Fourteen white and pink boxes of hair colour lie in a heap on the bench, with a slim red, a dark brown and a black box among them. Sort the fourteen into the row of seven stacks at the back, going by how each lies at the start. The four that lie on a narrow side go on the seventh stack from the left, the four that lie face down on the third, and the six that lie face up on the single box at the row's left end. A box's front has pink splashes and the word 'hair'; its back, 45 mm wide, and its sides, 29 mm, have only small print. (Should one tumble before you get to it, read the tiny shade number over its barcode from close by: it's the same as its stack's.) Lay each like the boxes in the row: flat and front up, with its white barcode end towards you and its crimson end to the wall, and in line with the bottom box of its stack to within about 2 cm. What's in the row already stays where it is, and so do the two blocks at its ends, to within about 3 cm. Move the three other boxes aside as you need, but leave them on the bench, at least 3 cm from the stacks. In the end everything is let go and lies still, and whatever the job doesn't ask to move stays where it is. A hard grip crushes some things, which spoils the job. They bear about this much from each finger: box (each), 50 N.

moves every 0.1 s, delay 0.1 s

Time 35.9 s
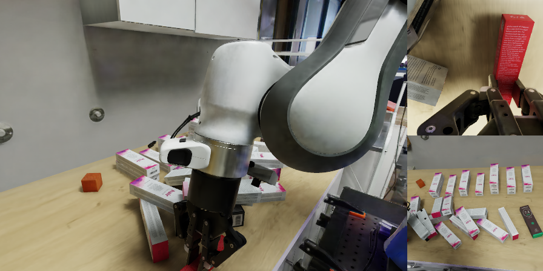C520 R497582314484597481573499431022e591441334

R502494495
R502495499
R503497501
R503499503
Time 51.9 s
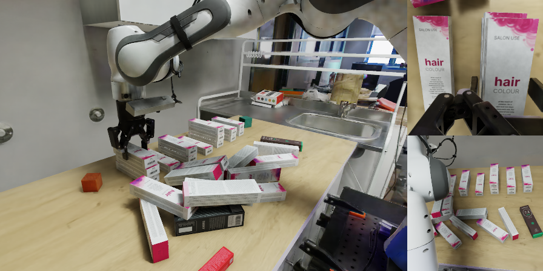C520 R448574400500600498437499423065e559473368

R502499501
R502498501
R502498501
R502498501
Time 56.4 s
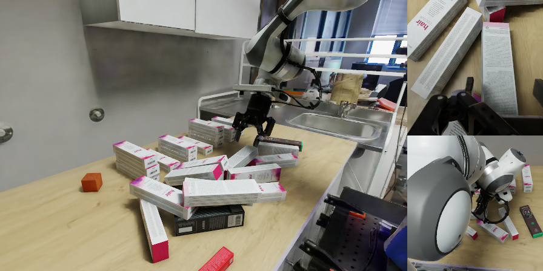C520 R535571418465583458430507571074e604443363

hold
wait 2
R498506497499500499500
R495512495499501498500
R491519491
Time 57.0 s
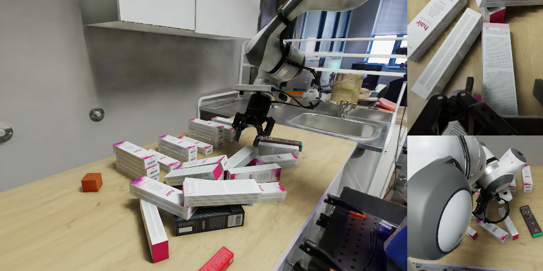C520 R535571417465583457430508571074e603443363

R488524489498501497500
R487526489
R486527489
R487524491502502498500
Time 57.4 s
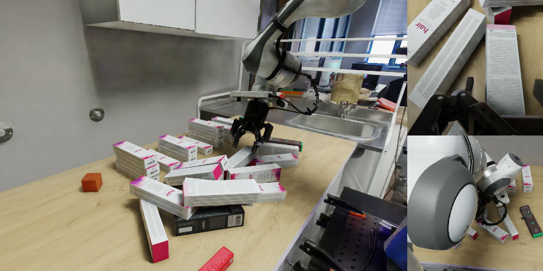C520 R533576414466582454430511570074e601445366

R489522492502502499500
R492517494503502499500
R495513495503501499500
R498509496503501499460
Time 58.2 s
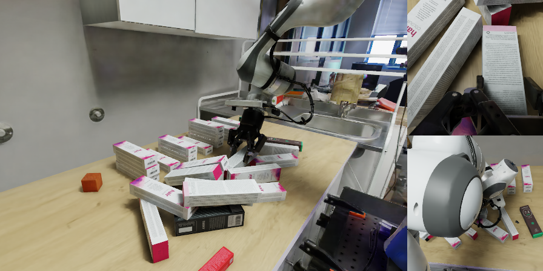C520 R529582412466582454431511571049e599447369

R500504497503500499460
R501504497502500499460
R502504497502501499460
R502503496
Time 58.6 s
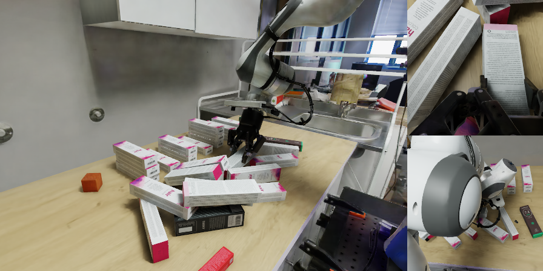C520 R529583412466582455431510571045e598447369

R502503497
R502503497
R502503497
R502496497
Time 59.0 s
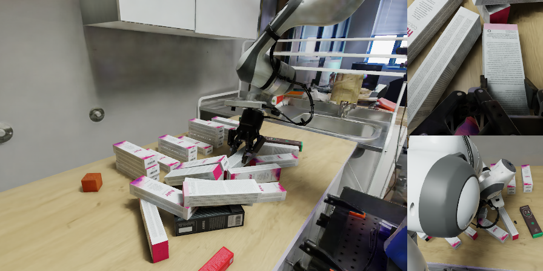C520 R529583412466583456431509572045e599446368

R502489497
R502470497
R502451498
R503440499502500496490
R505436499504500494490
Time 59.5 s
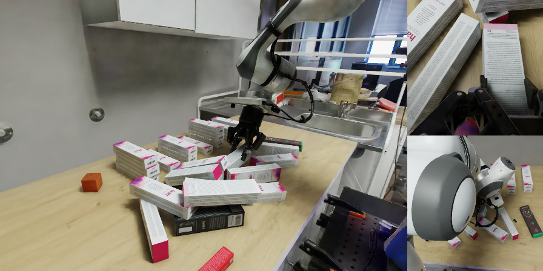C520 R528578412465583457431509572044e600445365

R508442499514500483490
R509449498523500473490
R509454497531501465490
R506456497537501462490
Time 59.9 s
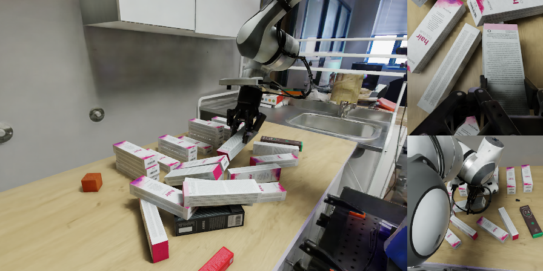C520 R528564412480593469432510572044e604440354

R501466496539502463490
R498476497539503464490
R498494499539503463490
R497506504540504462490
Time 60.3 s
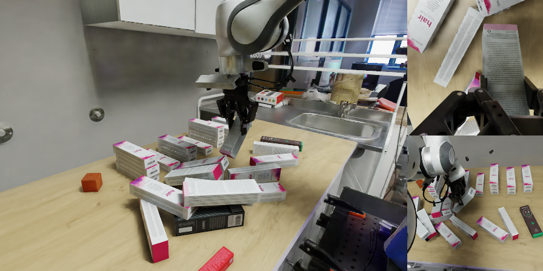C520 R527556408517598507433506574044e603438344

R495514511536504465490
R491518516532504469490
R490518520523504478490
R490515522517504486490
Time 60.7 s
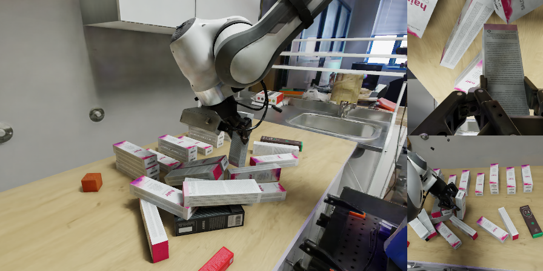C520 R528560404547579538434502575045e593442349

R493511520510504492490
R496500521507504495490
R496489520506503497490
R496484519506502498490
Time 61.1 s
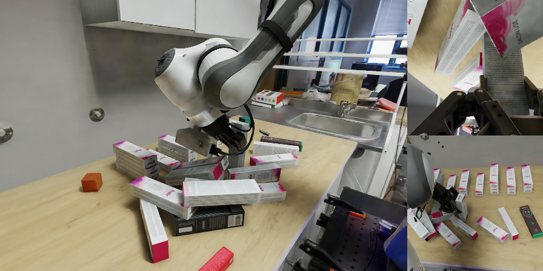C520 R527568405554573543436502577045e584447355

R497484518506502498490
R498485517505502498490
R498489513504502498490
R499494509
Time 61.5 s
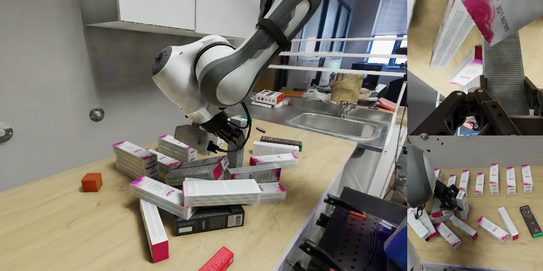C520 R526565408555571545437500578045e583447356

R499499504
R500502501
R500502500
hold
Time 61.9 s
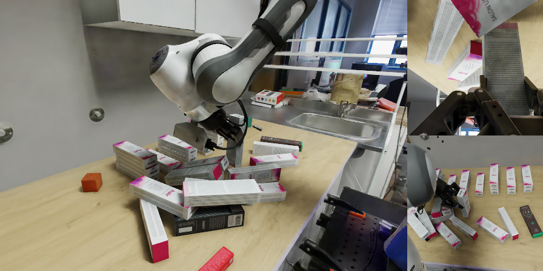C520 R526564409556569545438500578045e582448356

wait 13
R500503500501499499490
R499507501503499498490
R498512501503499498490
R498517501503500498490
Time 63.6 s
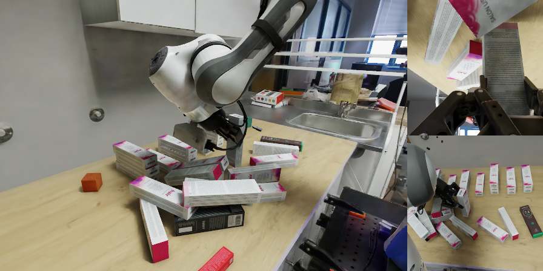C520 R525564410556568546437499578045e582448356

R499520500
R499521501
R498518501
R497515501
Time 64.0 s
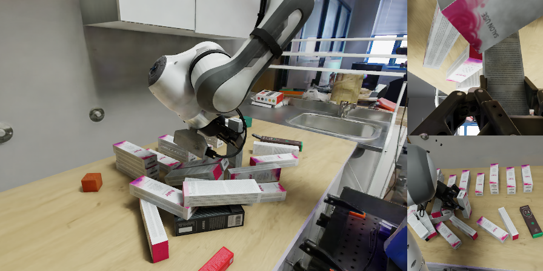C520 R526567410557567548437499578045e580450357

R496511501
R495509501
R495508501500500501521
R495507501500500501520
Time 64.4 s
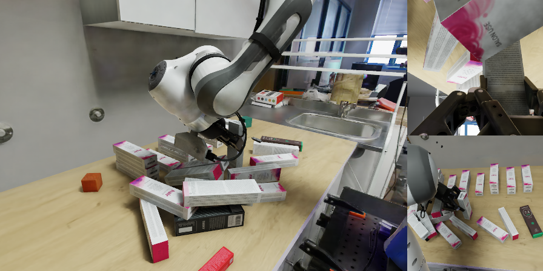C520 R526568410558566548437499578045e579450358

R496507501500500501520
R496507501500500501515
R497505500499500501506
R498504500
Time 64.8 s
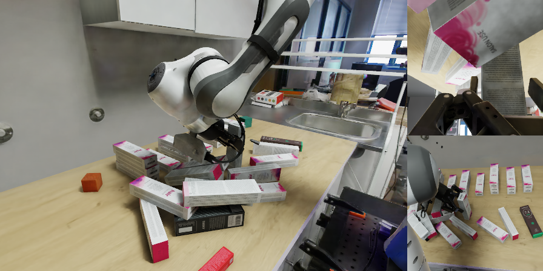C520 R525569410558566548437498578065e578451359

hold
hold
hold
hold
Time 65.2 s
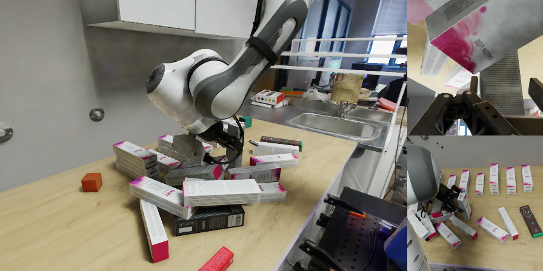C520 R525570410557567548437498578065e578451359

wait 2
R498493496500500500523
R494488493500500500523
R491480490496500504519
R491473487493500508510
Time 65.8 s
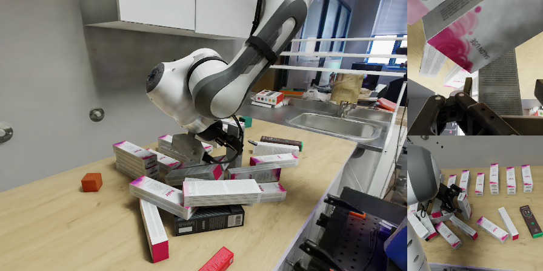C520 R524570410557567548437498578082e579451359

R496469488483500518500
R501467491476499528500
R513468498471499535500
R523469502470499538500
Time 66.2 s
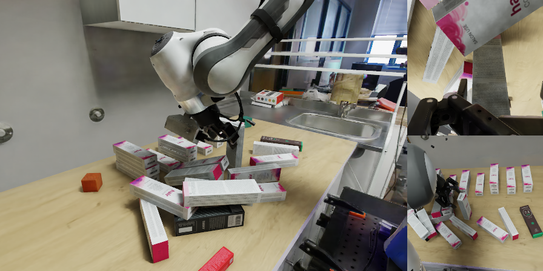C520 R518564408542584535438499578088e586446355

R529476503472499537500
R529484501473499536500
R526493498474499535500
R522499497474499534500
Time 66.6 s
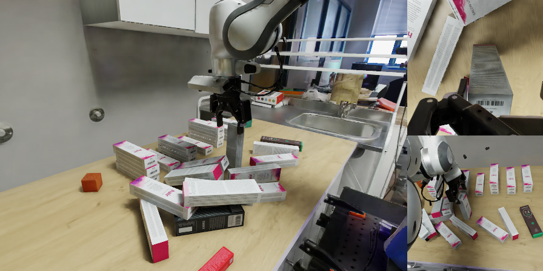C520 R522557411505600504438500579088e603438345

R518504497474499535500
R514507497473499537500
R508511495471500538500
R504513492469499539500
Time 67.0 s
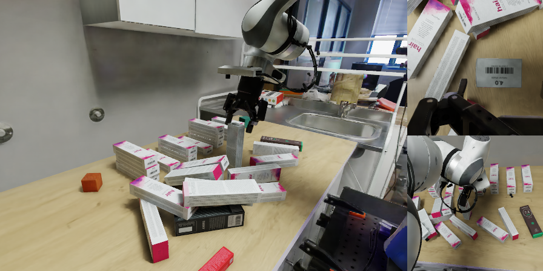C520 R527557413469592477439499579088e608438346

R496515490471499535500
R489515490474499532500
R483512491481498523500
R480508492486498516500
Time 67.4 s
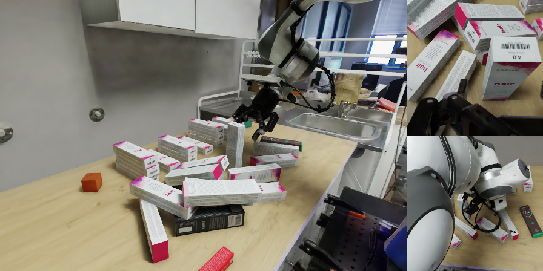C520 R529562410441568456439499579088e607440356

R483502494491498509500
R486497495494499506500
R490493496496500504500
R492492496497500503500
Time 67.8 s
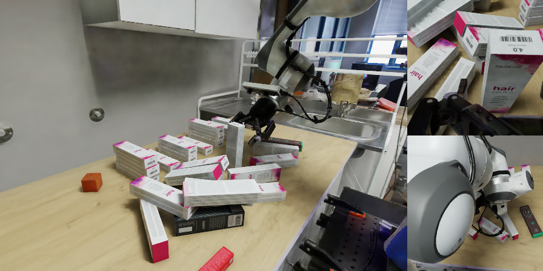C520 R526565409437559450438500578088e604443364

R494493495497500503500
R494493495497500503500
R495495495497500502500
R497497497
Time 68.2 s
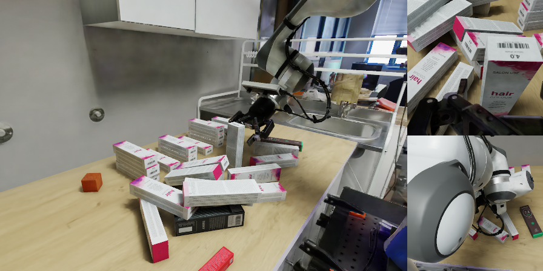C520 R525564409436557449438500578088e604443364

R499498499
hold
hold
hold
